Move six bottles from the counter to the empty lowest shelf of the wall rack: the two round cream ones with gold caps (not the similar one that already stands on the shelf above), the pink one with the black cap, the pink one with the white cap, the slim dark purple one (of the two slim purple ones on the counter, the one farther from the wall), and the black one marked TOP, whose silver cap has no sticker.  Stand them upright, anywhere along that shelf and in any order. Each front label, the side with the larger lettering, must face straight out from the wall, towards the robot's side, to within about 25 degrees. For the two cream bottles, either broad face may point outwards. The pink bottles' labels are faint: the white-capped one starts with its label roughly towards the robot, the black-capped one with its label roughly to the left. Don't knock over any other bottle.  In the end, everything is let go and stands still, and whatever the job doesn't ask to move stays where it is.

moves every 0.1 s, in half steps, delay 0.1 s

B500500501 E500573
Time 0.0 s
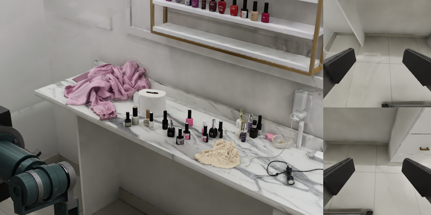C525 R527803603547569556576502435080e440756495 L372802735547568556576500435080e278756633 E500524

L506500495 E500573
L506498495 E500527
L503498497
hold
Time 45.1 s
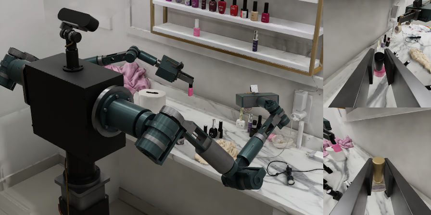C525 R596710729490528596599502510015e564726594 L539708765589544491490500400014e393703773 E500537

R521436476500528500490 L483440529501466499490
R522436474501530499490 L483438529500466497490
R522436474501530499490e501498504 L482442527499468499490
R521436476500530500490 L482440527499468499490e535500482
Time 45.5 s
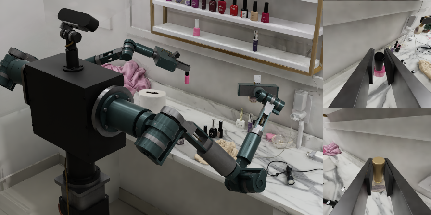C525 R602697723513528595599501487015e566726590 L535696772589544516517500402014e396705771 E500537

R524436476500532500490 L483438529500466497490e541496479
R520432477501530499490 L485440528500466497490
R520432477501530499490 L483438529501466499490
R520432477501530499490 L483438529500468500490
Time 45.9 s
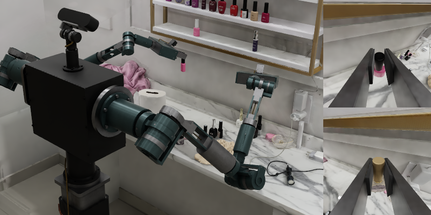C525 R607684718535529589593501463015e566724595 L530683780582542539543500410014e404703767 E500537

R518432478501528499490 L483438529501468499490
R520434477500530500490 L483436529501466499490e551470476
R518432475501530499490 L483438526500466497490e554466470
R520430477501528499490 L483440526500468497490
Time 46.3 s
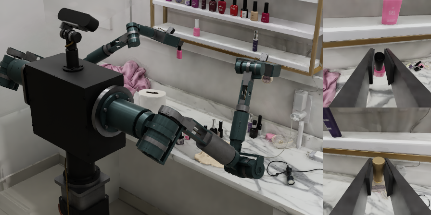C525 R612670712555529578582501442015e566718604 L526670786569542559565500424014e414695764 E500537

R518432481501526501490 L483438529500468500490
R516430485501524499490 L484436530500468500490
R514426498501514499490 L496428525501480499490
R512428510501506501490 L508422520501490499490e534444478
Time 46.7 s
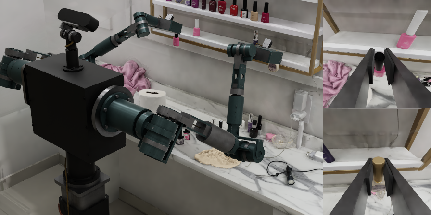C525 R617656708569528566569501428015e567708614 L523657793554541574581500441014e423684760 E500537

R511444509 L508438515e526458479
R505462506 L510458505
R503482503 L504478502
R501494501 L500494500
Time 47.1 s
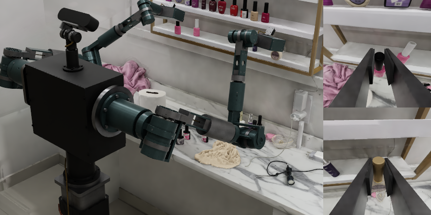C525 R619646710570529565568502426015e567700619 L524645796551541576583499444014e427675757 E500537

hold
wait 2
R505500509499500499490 L507502507
R512502516 L512502513
R513504518 L513502515
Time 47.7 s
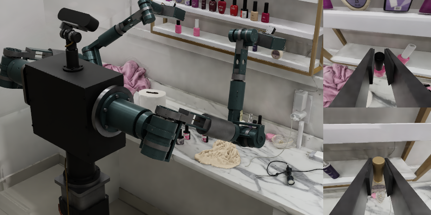C525 R619646711570528565568501426015e567699620 L525645797551541576583499444014e427674756 E500537

R513504515 L513500515
R508502509 L508500509
R508502509 L507502507
R509502510 L509502510
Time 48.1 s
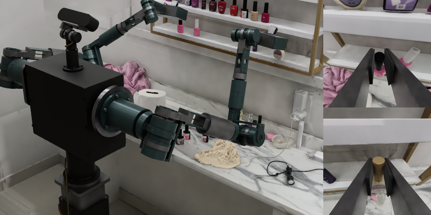C525 R622647714570529565568501426015e567698620 L527646799551541576583499444014e428673756 E500537

R509502510 L508502509
R507502510 L507500507
R508502509 L507500507
R508502509 L507502507
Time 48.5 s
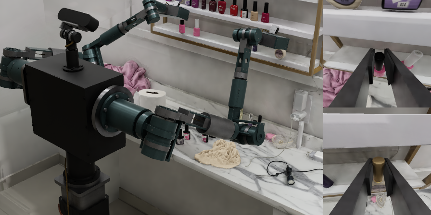C525 R624647716570528565568501426015e567697621 L529646801551541576583499444014e428672756 E500537

R507500507 L507502507
R504500504 L504500504
R504500504 L504500504
R504500504 L504500504
